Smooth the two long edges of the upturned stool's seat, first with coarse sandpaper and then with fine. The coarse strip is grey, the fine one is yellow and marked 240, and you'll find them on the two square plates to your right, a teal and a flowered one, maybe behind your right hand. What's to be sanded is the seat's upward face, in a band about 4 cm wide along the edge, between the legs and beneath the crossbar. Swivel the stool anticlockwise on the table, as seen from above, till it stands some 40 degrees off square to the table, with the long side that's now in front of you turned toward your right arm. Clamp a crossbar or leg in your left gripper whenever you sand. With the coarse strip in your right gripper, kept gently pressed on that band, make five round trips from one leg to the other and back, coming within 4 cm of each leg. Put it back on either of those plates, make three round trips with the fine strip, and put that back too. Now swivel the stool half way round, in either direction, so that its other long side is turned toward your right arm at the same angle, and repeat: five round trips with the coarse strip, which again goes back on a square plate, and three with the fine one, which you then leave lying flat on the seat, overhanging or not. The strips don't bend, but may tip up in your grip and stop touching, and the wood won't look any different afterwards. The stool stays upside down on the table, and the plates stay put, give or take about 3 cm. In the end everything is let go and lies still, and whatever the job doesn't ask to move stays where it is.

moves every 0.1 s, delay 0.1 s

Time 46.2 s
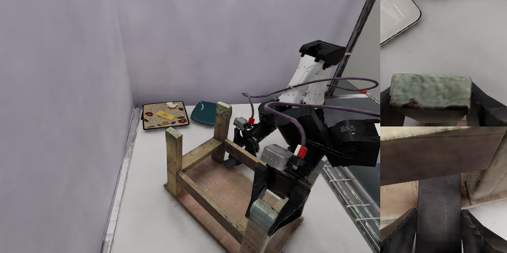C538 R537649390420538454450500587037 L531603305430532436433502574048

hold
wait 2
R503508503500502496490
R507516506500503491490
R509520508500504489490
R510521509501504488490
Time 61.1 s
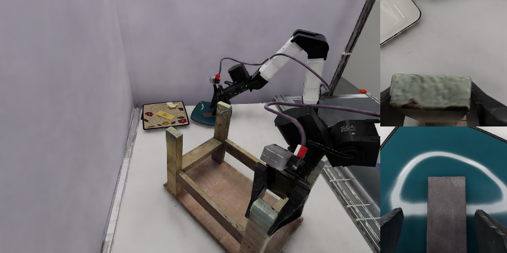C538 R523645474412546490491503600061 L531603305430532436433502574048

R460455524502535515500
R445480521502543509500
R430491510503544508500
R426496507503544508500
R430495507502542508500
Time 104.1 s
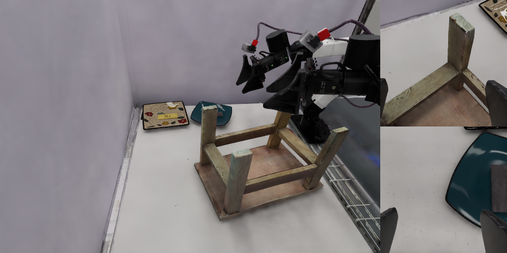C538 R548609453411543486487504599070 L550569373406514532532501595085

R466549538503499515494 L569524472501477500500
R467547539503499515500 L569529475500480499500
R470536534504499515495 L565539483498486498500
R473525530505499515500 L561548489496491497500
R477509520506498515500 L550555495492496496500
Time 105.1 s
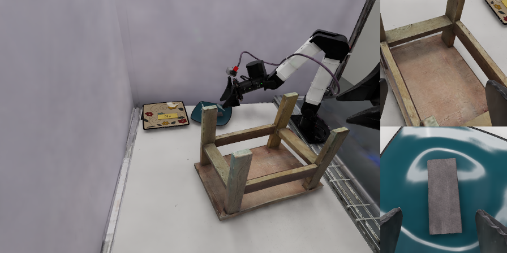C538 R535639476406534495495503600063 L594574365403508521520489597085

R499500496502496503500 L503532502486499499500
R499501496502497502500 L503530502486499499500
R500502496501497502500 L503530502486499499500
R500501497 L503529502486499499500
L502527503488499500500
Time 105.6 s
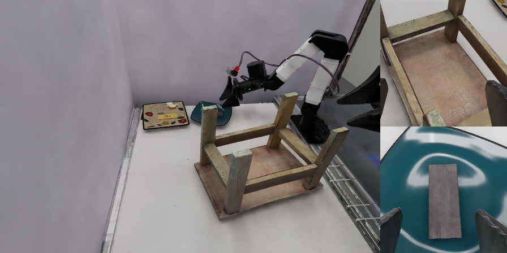C538 R535639475405532493493501600063 L595576365403509521520492598085

L501521503490500500500
L500512501494500500500
hold
L500496500
L500496500
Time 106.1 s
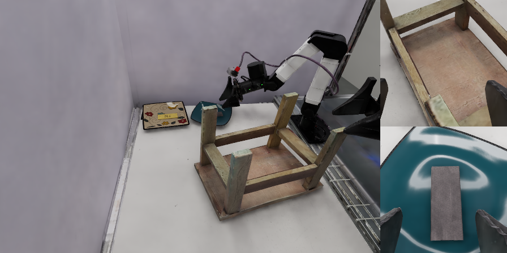C538 R535638475405530492492500600063 L595584366403512519520503598085

L500496501
L500496501
L500496501
L500496501
L500496501
L500496501
L500496501
L500496501
L500498500
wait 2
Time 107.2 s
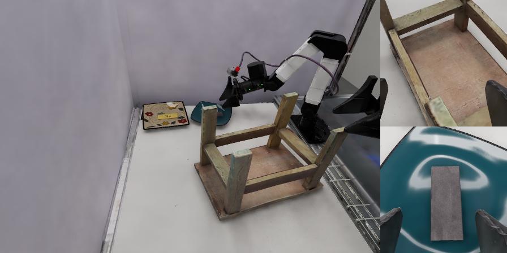C538 R535638475405530492492500600063 L595583366403512519520502598085

hold
R495506501 L501507500
R489511501 L501515501
R477524501500499499500 L502534501
R465529503501498501500 L503552500500501500500
R461524503502497504500 L504559500
R462515502503497507500 L504552500
R471503501504498510500 L503533501505500499500
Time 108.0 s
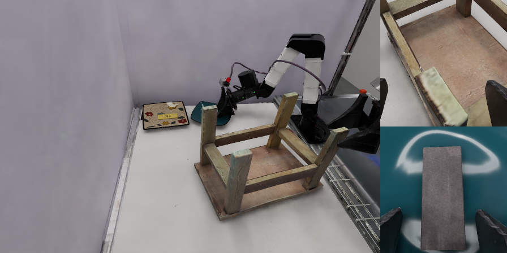C538 R530653476408537490491504600062 L596597366403513520521506598085

R481506499503499507500 L502523501506500499500
R489507497501499504500 L501514501505500499460
R492509496 L500513500503500500460
R495505495 L500511499501500500471
R496502495 L500509499
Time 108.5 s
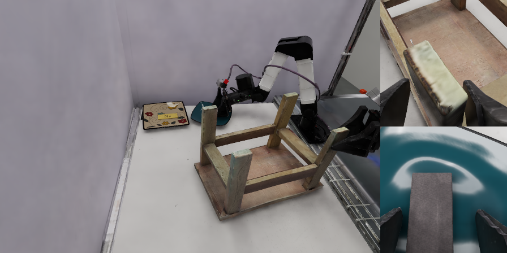C538 R524654477405529491490499599062 L597603366403512521521501598046

R497503495 L500509498
R497503495 L500510497
R497503495 L500509497
R497503495 L500506498
R497503495
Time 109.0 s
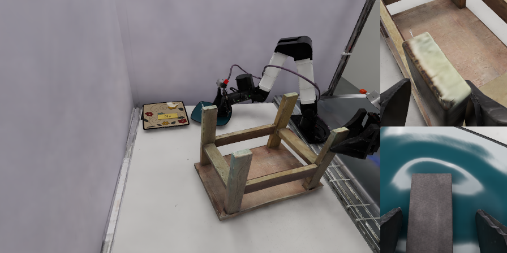C538 R524654477405529491490499599062 L597605366403512521521501598045

R497503495
R497503495
R498503496
R500503498
R501503499
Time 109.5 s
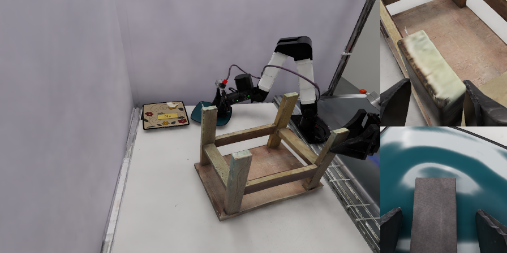C538 R523654476405530490489500599062 L597605366403512521521501598045

R501503499
R501503499
R501503499
R501503499
R501502499
R501503499
R501502499
R501502499
R501500499499500499491 L500499500499502500500
R501498499499500499491 L499499499498504500500
R502498499500500499460 L497500492497508499500
R502498499500500499460 L496499486496512499500
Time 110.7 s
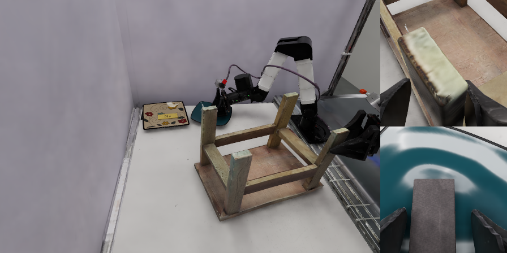C538 R523654476405530491490500600051 L597606366403512522523502597045

R502498499500500499460 L492500476495517499500
R502499498500499499464 L488503467492518500500
R502498499500499500464 L485506463492520500500
R502498499500499500464 L485507465492522499500
R502499499 L486506471493525500494
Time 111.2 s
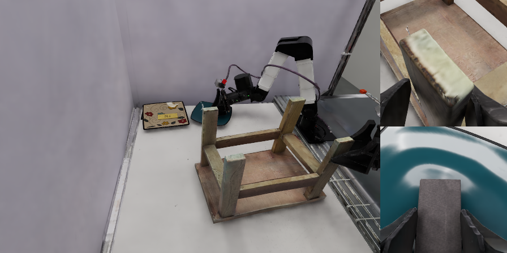C538 R523654476405531491490500600037 L594605355409513540540497592046

R502499499 L487505475494527500494
R501482498499499503490 L485500477496526503494
R501465497498499505490 L484493479498526504500
R501455498499499507490 L479489476498523507500
R498447501501500510490 L474485474498521509500
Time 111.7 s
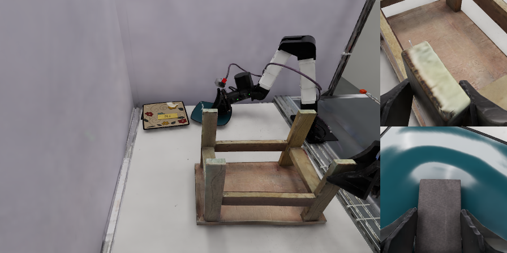C538 R524651475406533490490503599037 L582603338416511552552496585040

R496459503503500510490 L468485470497517509495
R496475504502500507490 L462484469496515510500
R495485505502500506490 L459484468496513509495
R495486505503500506490 L456482466496511509500
R494484506503500508490 L454481467497510508500
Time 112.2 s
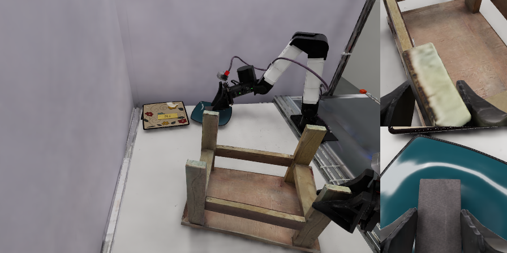C538 R525644474405531489490504599037 L567606321420513559559496581036

R493482506504500508490 L452481467497509508500
R493482506504500509490 L451483468497509507500
R493483505504500508490 L450484469497508507500
R493484496504499507490 L449486470498508506494
R494487487503499504490 L449486474498509505494
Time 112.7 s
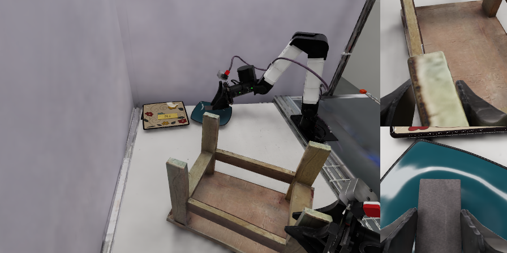C538 R524643474405529489489503599037 L550607310426514565565492576035

R495490462502495501490 L447488476498509504493
R496491439501491499490 L447489479499509504500
R498493421500488499490 L448491482499509503500
R502500417499488499490 L450493484500509501500
R506507421498490499490 L455493487499508501500
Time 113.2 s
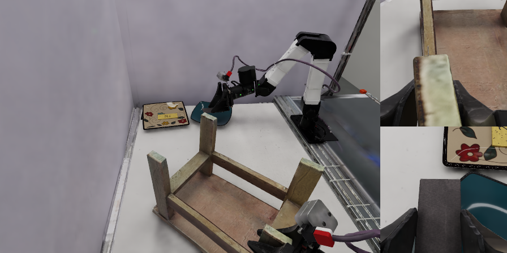C538 R521636455406523476475500597037 L527606301432512573572494569027

R507508424498491500490 L460494489499506501500
R509505427498493502490 L472495493499504502500
R511504429499494503490 L479493495499503502500
R518510432499496503490 L498494497499499502507
R523514434499497502490 L512494498499495502507
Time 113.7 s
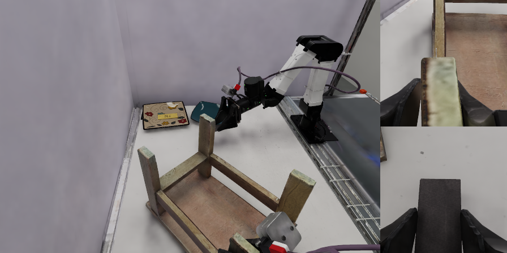C538 R524636421412521457457500590037 L514605297436512576576494565028

R528516438499498502490 L514494499499495502505
R530514441498498503490 L513489501499498503500
R527511451498498503490 L504477500499500507500
R524510459498498503490 L503477500499501507500
R517507473499499502490 L504480501499502506500
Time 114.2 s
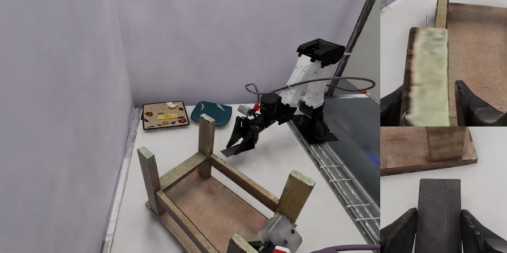C538 R536640394418518446445500583037 L516609297432515572572493569034

R512505482499500502490 L505482502499502505500
R507505492 L505483503499502504500
R503507499 L504487503500502503500
R502509503500503499490 L502493502
R502509504500503498490 L501499501
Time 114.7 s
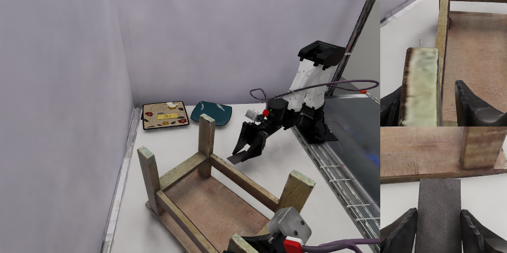C538 R539639386420514442442499581037 L517604297431512572572497569034

R502509503501503498490 L500502501
R502509503501503498490 L500502501
R502509503501502498490 L499502500
R502507502 L499502500
R501503501 L499502499
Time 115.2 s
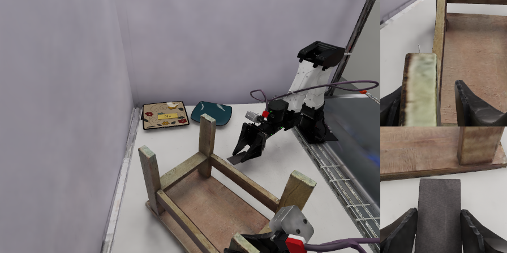C538 R540641387419516444443500582037 L518603298432512573573497568034

L499502499
L499502499
R500498499 L499502500
L499502500
R500498499 L499502499
L499502499
L499502500
L499502500
L499502499
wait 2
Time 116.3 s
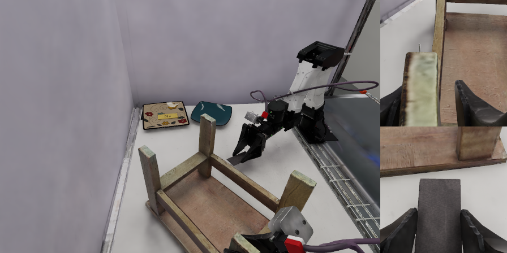C538 R540642387418517445444500583037 L517604298433512573573496568034

hold
L499498500
hold
R497500495500501500490 L496499496
R494501491500502500490 L493500493
R488503478 L494502493500500499466
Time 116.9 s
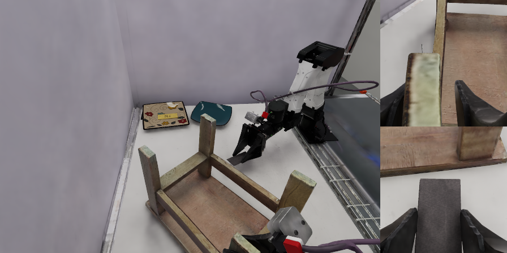C538 R540642387419516444444500583037 L517604297433512573573496568034

R481506466501502499490 L497503495501500498466
R472511462502502497490 L501504497501500498478
R468516464503502494490 L502504497501499498482
R466518478505504491490 L501504496501499498482
R467521489506504489490 L501504496501499498482
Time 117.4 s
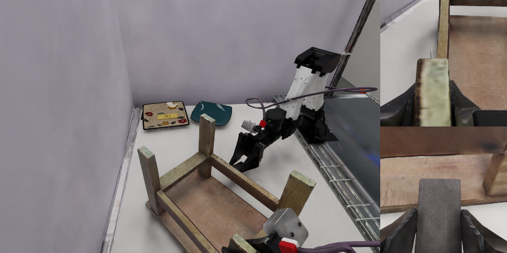C538 R533641373420515442442500581037 L515603297433511573574497568019

R474520499507504488490 L501505497
R477520506507504488490 L501506497
R483521509506504490490 L501506497
R485520511506504491490 L501505497
R490518509505503493490 L501505497
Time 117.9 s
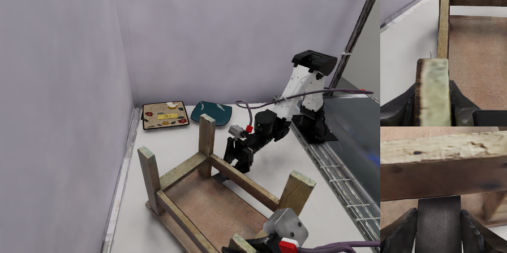C538 R525643369420523445444501583037 L515603297433511573574497568019

R493515507504502494490 L501506497
R493511507502502496490 L501505497
R493510506502502497490 L501505497
R493508506501502497490 L501505497
R493508506502502497490 L501505498
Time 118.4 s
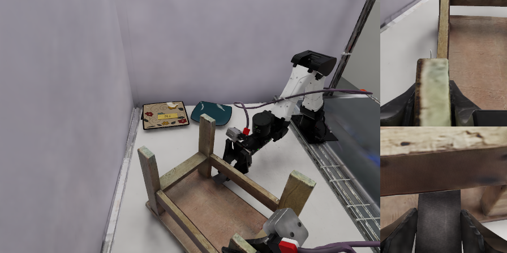C538 R525645370420526446444501583037 L515603297433511573574497568019

R494507506501502497490 L501505498
R496505503 L501505498
R499503501 L501505498
L501505498
L501505498
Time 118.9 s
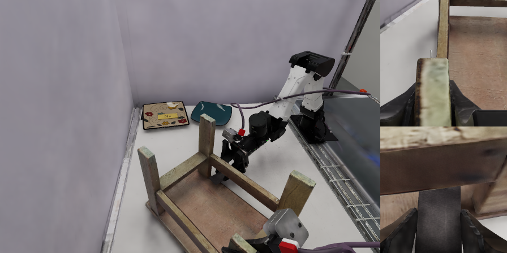C538 R523647372420529448446502584037 L515603297433511574574497568019

R500498499 L501505498
R500498499 L501505498
R500498499 L501505498
R500498499 L501505498
R500498499 L501505498
L501505498
L501505498
L501505498
R505514505502501493490 L501505498
R511529512505502486490 L501505498
R512532513505502484490 L501505498
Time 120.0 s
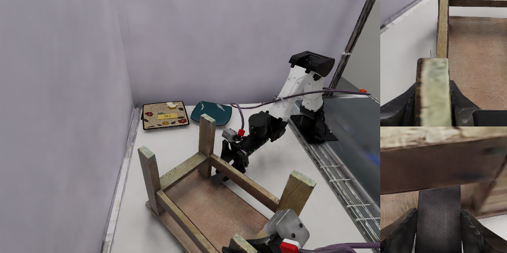C538 R523648372420531448446503584037 L515603297433511574574497567019

R512530513505503485490 L501505498
R513519502503500491490 L501505498
R518516493503497493490 L501505498
R533515475504492494490 L500505498
R546514458503487495490 L500505498
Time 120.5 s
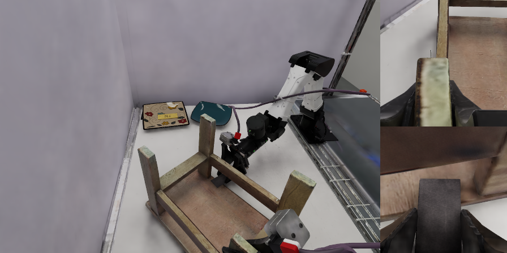C538 R525652373422538450448506585037 L515603297433510574574497567019

R566513439504480496490 L500505498
R576511432505476499490 L500505498
R575510439507476501490 L500505498
R571508448509477504490 L500505498
R555508464509481506490 L500505498
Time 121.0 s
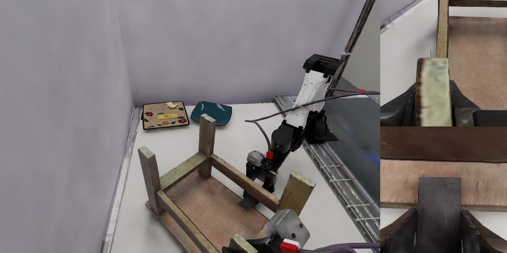C538 R547653349437539433429505570037 L515603297433510574574497567019

R542507476508485506490 L500505498
R516507495507493504490 L500505498
R496507509505499503490 L500505498
R471507529505507501490 L500504498
R454507543505512501490 L500504499
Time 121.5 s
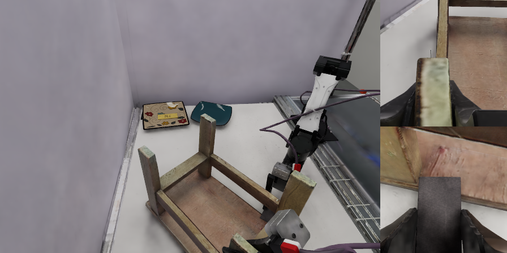C538 R558653341444539427420498560037 L516603297434510574574497567019

R436508562504519499490 L500504499
R430508573503522497490 L500503499
R438509574500523495490 L500503499
R447509571498523493490 L500503499
R464509555497518493490 L500503499
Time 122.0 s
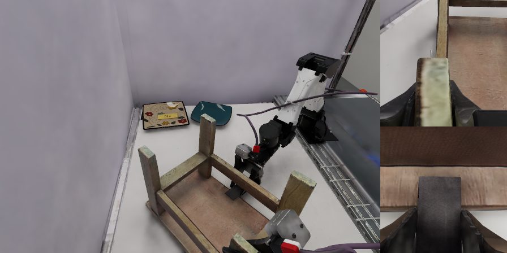C538 R535653361430540441435499576037 L516603297434510574574497567019

R477508541496514493490 L500503499
R497508515498506495490 L500503499
R511507496499500496490 L500503499
R530507470501492497490 L500503499
R546507451501486498490 L500503499
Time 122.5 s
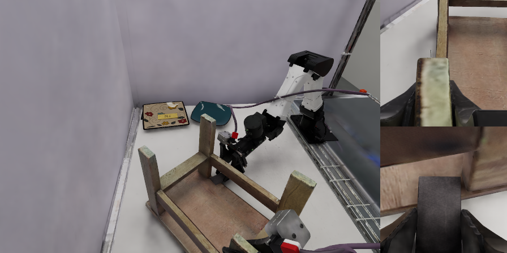C538 R524653375422540451449506586037 L516603297434510574574497567019

R564506434502480499490 L500503499
R574506429503477501490 L500503499
R574506437505477503490 L500503499
R571506446507477505490 L500503499
R556506463508481506490 L500503499
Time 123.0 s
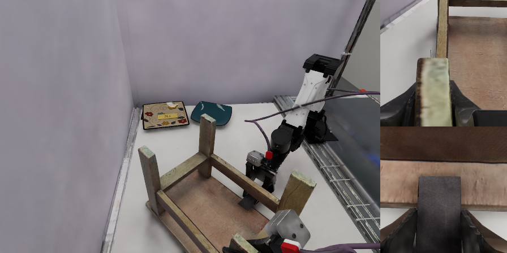C538 R547653349437539433429505570037 L516603297434510574574497567019

R541506476507485507490 L500503499
R514505496506494505490 L500503499
R494506510505500504490 L500503499
R471506528504507502490 L500503499
R454506542504512501490 L500503499
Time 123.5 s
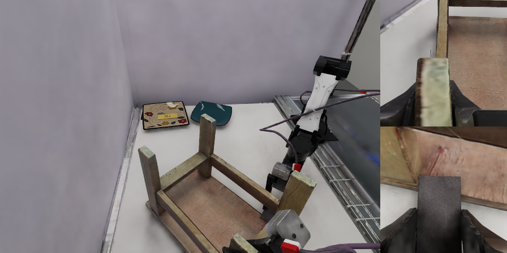C538 R558653341444539427420498560037 L516603297434510574574497567019

R436507561503518499490 L500503499
R431507571502522498490 L500503499
R439507571499522495490 L500503499
R449507568497521493490 L500503499
R465507552496517493490 L500503499
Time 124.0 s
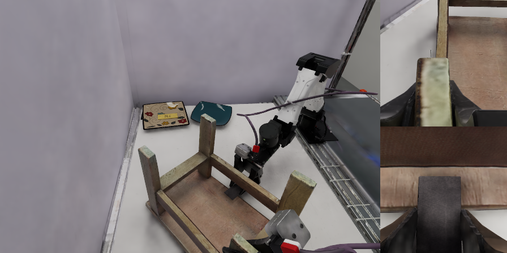C538 R532653364428540444438499579037 L516603297434510574574497567019

R478507539495513493490 L500503499
R492506520497507495490 L500503499
R501505507498503497490 L500503499
R501497496501498501490 L500503499
R498489488502496505490 L500503499
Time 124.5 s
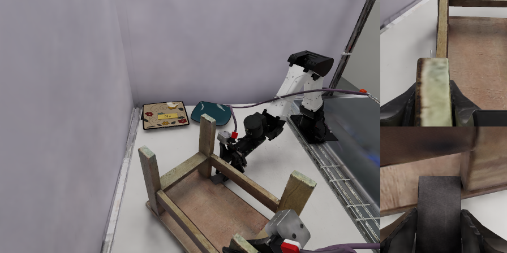C538 R524653376422540452450506586037 L516603297434510574574497567019

R498489489503496505490 L500503499
R499491490502496504490 L500503499
R502498494503497502490 L500503499
R504502497503498501490 L500503499
R504502497503498501490 L500503499
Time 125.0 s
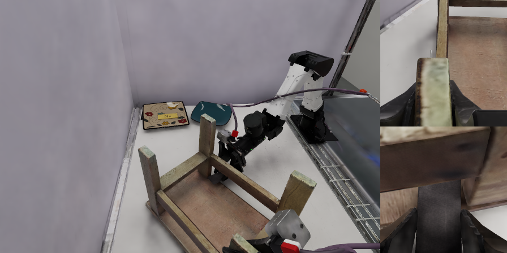C538 R522650374421537451448504586037 L516603297434510574574497567019

R504502497503498501490 L500503499
R504502497502498501490 L500503499
R503501498 L500503499
R502501500 L500503499
L500503499
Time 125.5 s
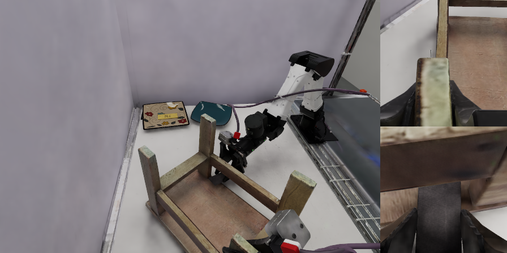C538 R523650373422538450447502585037 L516603297434510574574497567019

L500503499
L500503499
L500503499
L500503499
L500503499
L500503499
L500503499
L500503499
R505510504501501494490 L500503499
R509518508501503489490 L500503499
R510522510502503488490 L500503499
R510522510502503488490 L500503499
R512515501501500491490 L500503499
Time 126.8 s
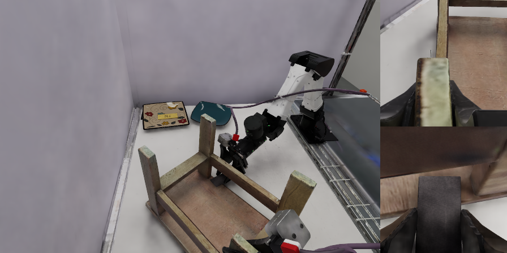C538 R524653373424542451447503585037 L516603297434510574574497567019

R517513492501498493490 L500503499
R532511473501493493490 L500503499
R546510455501488494490 L500503499
R563509439502481496490 L500503499
R572508433503477497490 L500503499
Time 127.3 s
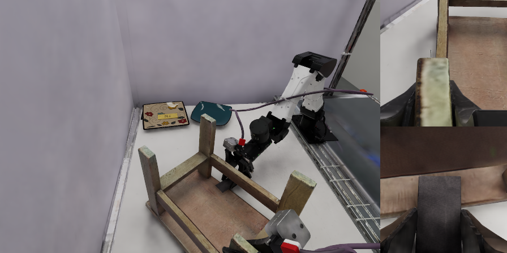C538 R531653365427542446442504582037 L516603297434510574574497567019

R573508440505476500490 L500503499
R570508448507477502490 L500503499
R554507463507482503490 L500503499
R540507476507486504490 L500503499
R512507496506494502490 L500503499
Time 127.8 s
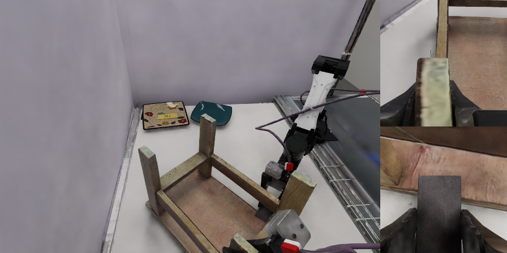C538 R556654341444542429421499562037 L516603297434510574574497567019

R491506511505500501490 L500503499
R470507528504506499490 L500503499
R451507543504512498490 L500503499
R433508563503520497490 L500503499
R424508576502524496490 L500503499
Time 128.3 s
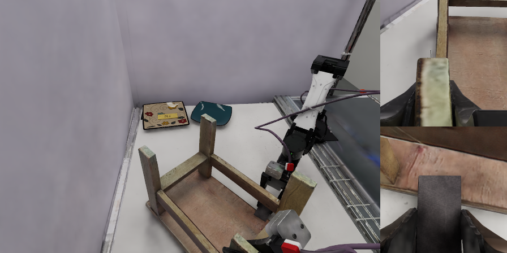C538 R551654345442542431423497563037 L516603297434510574574497567019

R432508577499525494490 L500503499
R441509575497525492490 L500503499
R459509559496520492490 L500503499
R473508545496516492490 L500503499
R492507518497508493490 L500503499
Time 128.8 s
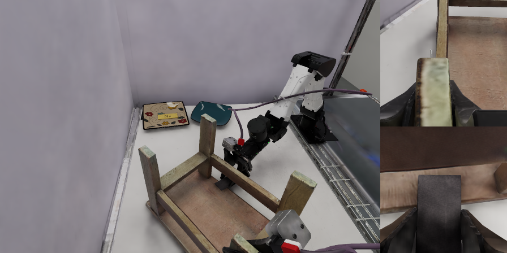C538 R526654371426543449444502583037 L516603297434510574574497567019

R507507498498502495490 L500503499
R526506473499494496490 L500503499
R542506453500488496490 L500503499
R561505436501481498490 L500503499
R571505430502478499490 L500503499
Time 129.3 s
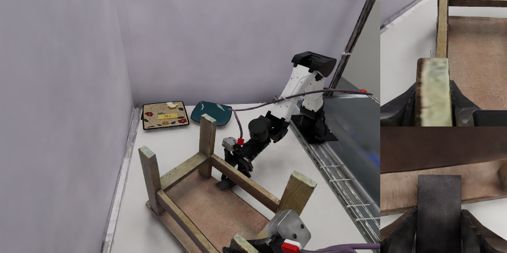C538 R528654369426543448445505583037 L516603297434510574574497567019

R572504437504477501490 L500503499
R568504445506477504490 L500503500
R552504462506482505490 L500503499
R537503475506486505490 L500503499
R509503495504495504490 L500503499
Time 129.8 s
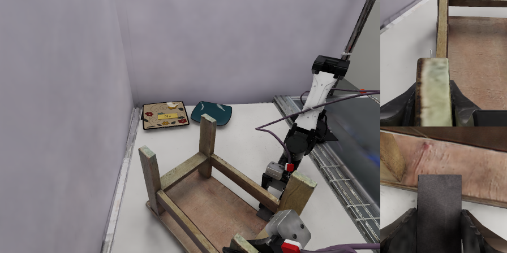C538 R557654341445543429421500561037 L516603297434510574574497567019

R488503510503501502490 L500503499
R468503526502507500490 L500503500
R449504541502513500490 L500503500
R431504561501520498490 L500503500
R424505572500524497490 L500503500
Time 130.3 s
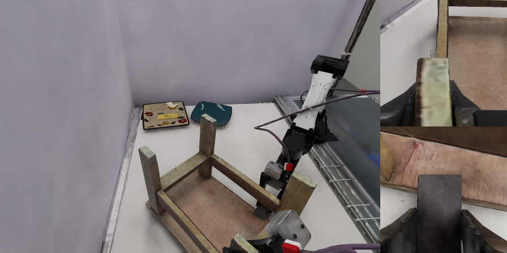C538 R551654346441543432423497564037 L516603297434510574574497567019

R432505574498524494490 L500503500
R442506571496524492490 L500503500
R460506556495519492490 L500503500
R473506542494515492490 L500503500
R486504523496509494490 L500503499
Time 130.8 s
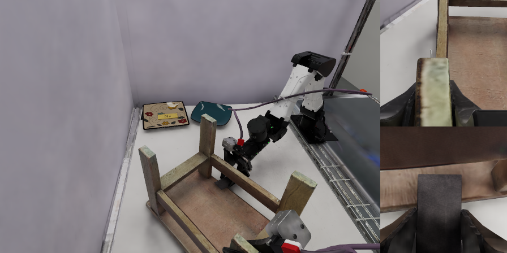C538 R527654370426544449443501582037 L516603297434510574574497567019

R495503510497505496490 L500503499
R497494496499500501490 L500503500
R495486488501497504490 L500503500
R495486489501497504490 L500503499
R495486489501497504490 L500503499
